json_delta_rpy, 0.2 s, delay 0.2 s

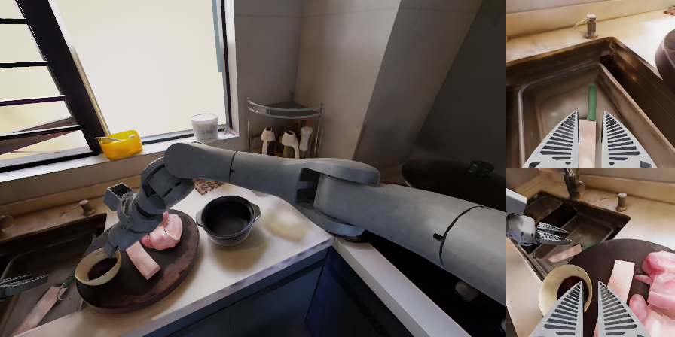R 397 406 84, 8 64 -77, 90 -38 -22, 23. L 370 668 -19, 68 -1 -73, -2 -100 0, 42. Base. Camera 48 24 582, 83 0 -55, 0 -100 0

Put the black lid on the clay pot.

{"right": {"position": {"x": 0.8, "y": -2.2, "z": 3.1}, "rotation": {"roll": 0.0, "pitch": -0.4, "yaw": -0.1}, "grip": 0.21}, "left": {"grip": 0.37}}
